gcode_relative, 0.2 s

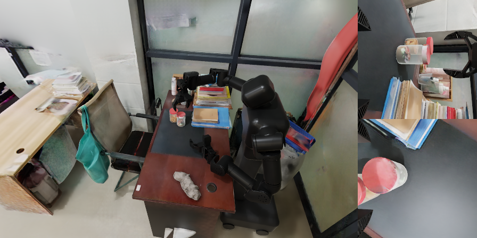R 516 -224 146, 1 4 -100, 80 60 3, 94. L 372 -39 60, 51 -84 -17, -86 -51 0, 94. Camera 330 908 1041, 14 -75 -65, -98 -18 0

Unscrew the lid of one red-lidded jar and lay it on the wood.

T1 G91 G1 X1.0 Y0.7 Z-0.9 A-0.8 B0.2 C1.2 S94.4
T2 G91 G1 X-0.7 Y-3.5 Z-2.2 A0.1 B-0.1 C-0.4 S94.4
